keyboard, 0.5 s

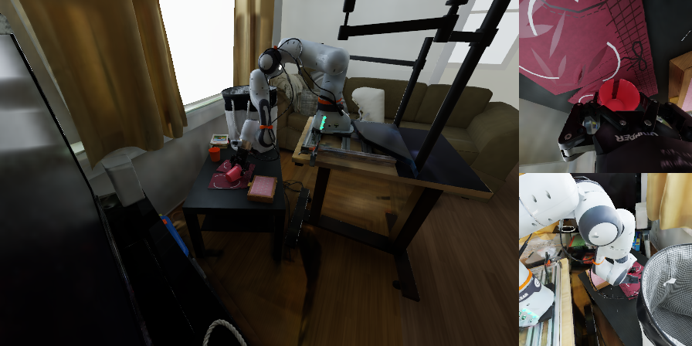R -145 707 1059, -29 90 -32, 73 0 -69, 89. Camera 744, 0 55 83, 100 0 0

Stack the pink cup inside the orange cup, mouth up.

> r1 w1 x53
